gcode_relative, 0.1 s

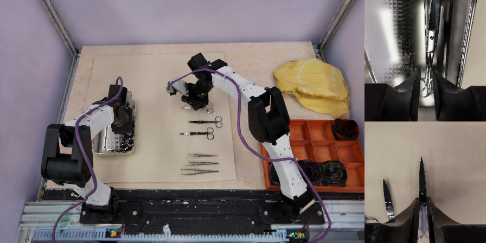R 411 11 37, 0 45 -89, 100 1 1, 10. L 304 279 25, 33 1 -94, 3 -100 0, 15. Camera -162 27 960, 48 3 -88, 1 -100 -3

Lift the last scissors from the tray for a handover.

T1 G91 G1 X-0.1 Y0.4 Z0.4 A0.0 B0.0 C0.0 S0.0
T2 G91 G1 X0.1 Y-0.1 Z0.4 A0.0 B0.0 C0.0 S14.1
